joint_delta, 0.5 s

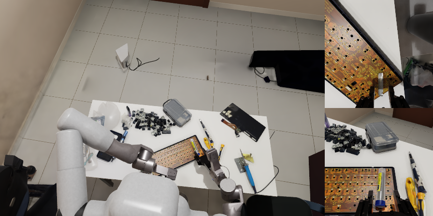R joints -39 25 12 -125 11 22 27, 357 -220 65, 76 42 -50, 49 -87 0, 40. L joints -104 14 125 -123 -94 56 10, 233 44 46, 4 0 -100, -98 17 -3, 26. Camera 1 -36 1215, 46 3 -89, 10 -100 2

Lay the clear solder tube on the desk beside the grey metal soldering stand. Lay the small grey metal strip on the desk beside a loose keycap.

R567461430524470554432499 L481439537526475469502491
